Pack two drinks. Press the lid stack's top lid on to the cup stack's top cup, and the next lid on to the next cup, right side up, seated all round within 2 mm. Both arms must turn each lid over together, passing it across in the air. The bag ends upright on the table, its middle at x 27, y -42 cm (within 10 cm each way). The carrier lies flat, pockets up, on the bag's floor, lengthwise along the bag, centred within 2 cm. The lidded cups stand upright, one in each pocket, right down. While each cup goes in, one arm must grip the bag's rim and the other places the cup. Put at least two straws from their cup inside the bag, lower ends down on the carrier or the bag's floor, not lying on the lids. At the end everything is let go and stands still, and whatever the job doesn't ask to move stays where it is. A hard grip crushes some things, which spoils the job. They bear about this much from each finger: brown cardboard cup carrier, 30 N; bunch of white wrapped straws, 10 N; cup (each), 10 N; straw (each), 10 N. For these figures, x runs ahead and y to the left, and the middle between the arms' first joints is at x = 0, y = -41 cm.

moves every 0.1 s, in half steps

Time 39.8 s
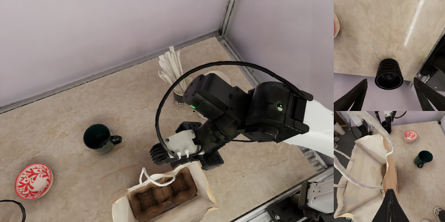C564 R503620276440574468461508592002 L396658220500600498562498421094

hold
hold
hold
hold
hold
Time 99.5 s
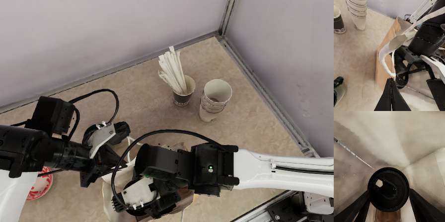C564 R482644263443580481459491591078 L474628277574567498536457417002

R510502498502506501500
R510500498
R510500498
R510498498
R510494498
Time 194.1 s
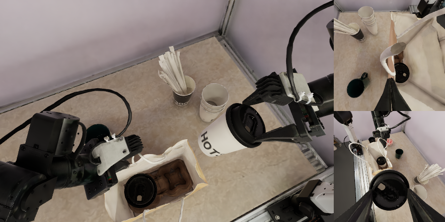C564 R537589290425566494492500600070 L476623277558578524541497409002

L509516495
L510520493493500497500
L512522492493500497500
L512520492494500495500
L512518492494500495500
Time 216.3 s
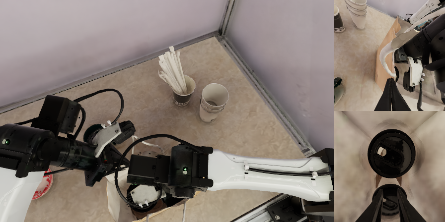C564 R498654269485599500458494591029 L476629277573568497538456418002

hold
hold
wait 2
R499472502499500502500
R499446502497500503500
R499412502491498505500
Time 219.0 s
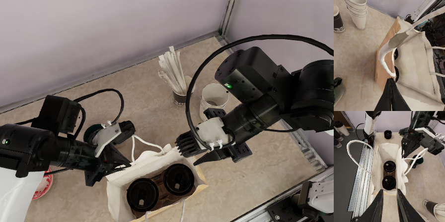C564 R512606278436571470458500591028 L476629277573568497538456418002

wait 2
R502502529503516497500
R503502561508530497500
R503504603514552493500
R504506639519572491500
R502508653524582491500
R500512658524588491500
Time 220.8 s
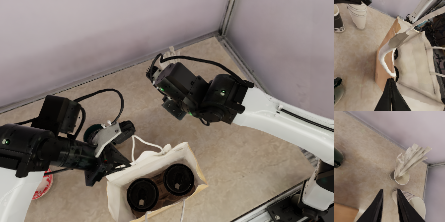C564 R503636333476576561566466567028 L476629277573568498538456418002

R489498567532562508500
R500472544526542510500
R509464524521528507500
R508464517517520506500
R505470513515516505500
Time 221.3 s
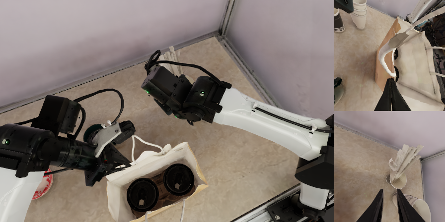C564 R502638339486570570577464552028 L476629277573568498538456418002

R504472511514512502500
R503478508511510501500
R504486506509508500500
R505498504505506498500
R505510503
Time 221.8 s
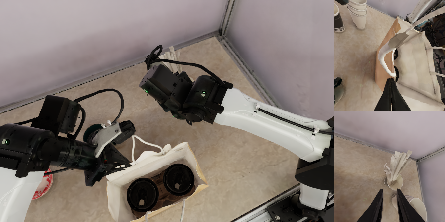C564 R502633340488565575581463545028 L476629277573568498538456418002

R504514502
R501514498
R501510498
R502506496
R502506496
R501504498
R501506498
R501504498
R501504498
R501504498
R501504498
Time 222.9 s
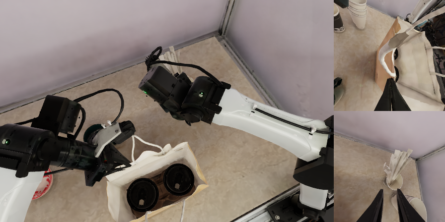C564 R502634341490565575581461545028 L476629277573568498538456418002

hold
hold
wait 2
R497512512
R495526526
R493540543500500500500
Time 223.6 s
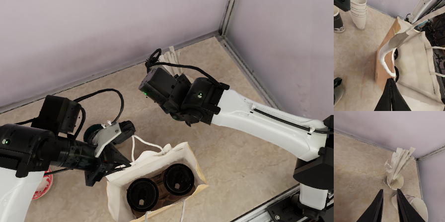C564 R502636340490566574580461546028 L476629277573568498538456418002

R489548557501502503500
R489548561
R491542558
R489530548
R489520543504502506500
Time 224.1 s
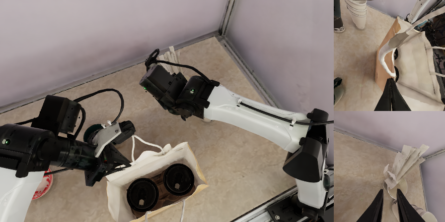C564 R501645348491567574580460546028 L476629277573568498538456418002

R490512535502502505500
R493512534
R494508532
R491500533504502506500
R490496535505502509500
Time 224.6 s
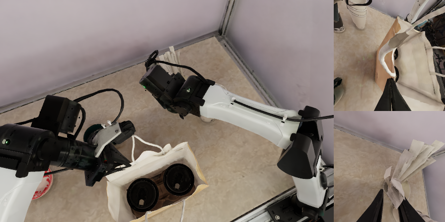C564 R501650350493568572579460546028 L476629277573568498538456418002

R490494537507502510500
R490494537507502510500
R490492535507502510500
R491490529506502507500
R491490524504502506500
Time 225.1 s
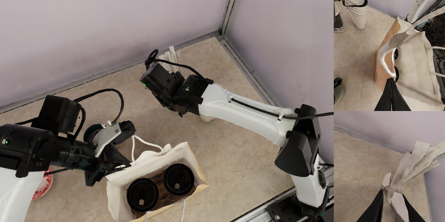C564 R500651353492568573579460546028 L476629277573568498538456418002

R493488521504502506500
R493482521505502509500
R494480522505502509500
R493480519505502509500
R495484515504500506500
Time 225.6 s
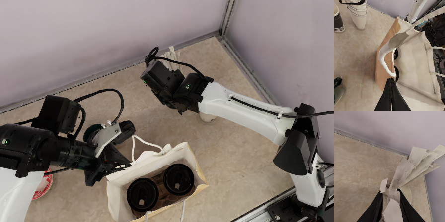C564 R500650355491567574581461545028 L476629277573568498538456418002

R494492508
hold
R498502499
hold
hold
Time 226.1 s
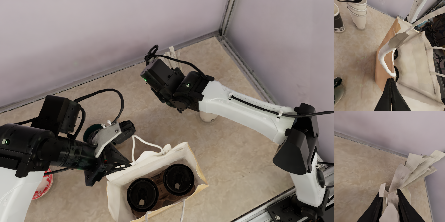C564 R499649356490566574581462545028 L476629277573568498538456418002

hold
R501500498500500500479
R501500498500500500479
R501500498500500500486
hold
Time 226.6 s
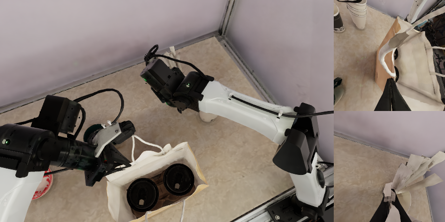C564 R499649356490566574581462545005 L476629277573568498538456418002

hold
hold
hold
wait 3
R503494497503500503500
R504486495503500508500
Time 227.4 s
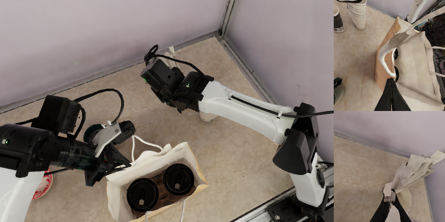C564 R499649356490566574581462545005 L476629277573568498538456418002

R504474495502500510500
R506460496501500512500
R504446495499500511500
R503432495499500511500
R504418495499502511500
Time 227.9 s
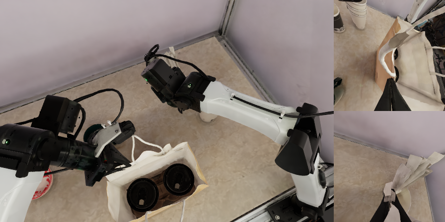C564 R499647355488566574581463546005 L476629277573568498538456418002

R505408498499502511500
R508430497498504508500
R513460495497504505500
R515486496495504502500
R513494495
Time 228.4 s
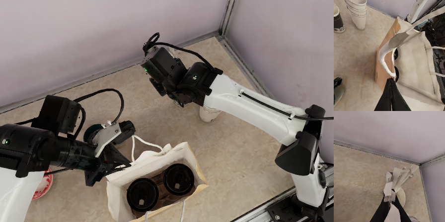C564 R498638355485565575582466546005 L476629277573568498538456418002

R512492497
R512488499
R509486500
R506484501
R503484499
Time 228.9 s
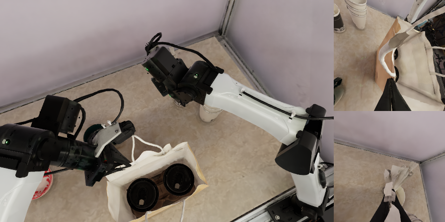C564 R499639355487566574583467545005 L476629277573568498538456418002

R501484498
R498486499
R498486499
R500488500
R500492500
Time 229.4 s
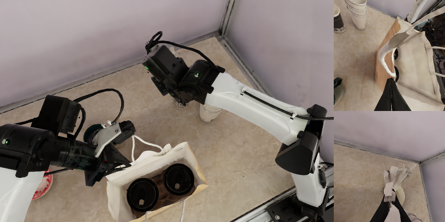C564 R500638355486566574583467545005 L476629277573568498538456418002

R500494500
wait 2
R497504501
R498504499
R497504501
R498504499
R498504499
R498504499
R498504499
R499504502
R499504502
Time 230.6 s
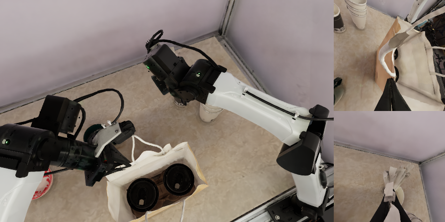C564 R500636355486566574583468545005 L476629277573568498538456418002

R500504500
R500506500
R500506500
R502506501
R501506498
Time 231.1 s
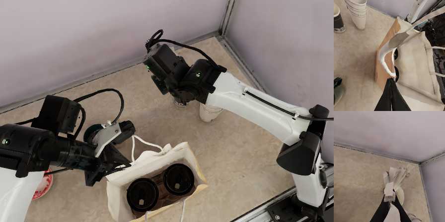C564 R499636355485565574584468545005 L476629277573568498538456418002

R501506498
R501506498
R502504501
R502504501
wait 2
R503478497502500501500
R507454494505500504500
R511422490507500508500
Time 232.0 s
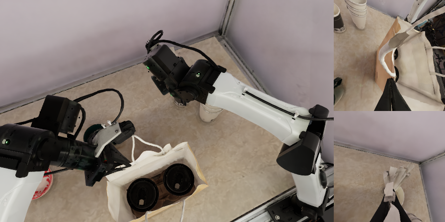C564 R500637355486566574583468545005 L476629277573568498538456418002

R515388487510502511500
R522352481513500519500
R527330475516498523500
R538340442514484526500
R538354418511470529500
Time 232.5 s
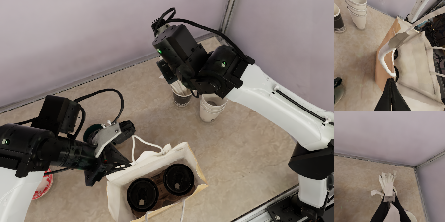C564 R504615351478559578586474544005 L476629277573568498538456418002

R537378391507454532500
R520386379507442536500
R505400375508434539500
R497408373508430539500
R493412371507428538500
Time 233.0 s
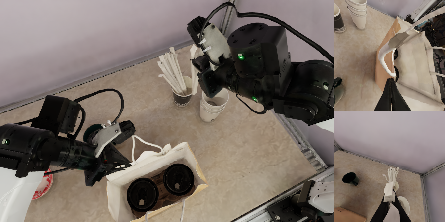C564 R515595330445549568573488568005 L476629277573568498538456418002

R494410370507426538500
R494410370507426538500
R499414369505426537500
R499426374503428532500
R494434378500428529500
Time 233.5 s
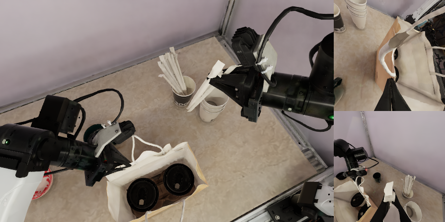C564 R519579307414531541542498591005 L476629277573568498538456418002

R490450388499428522500
R488464393497430516500
R485478398495430511500
R487484399494430508500
R487488404494432504500
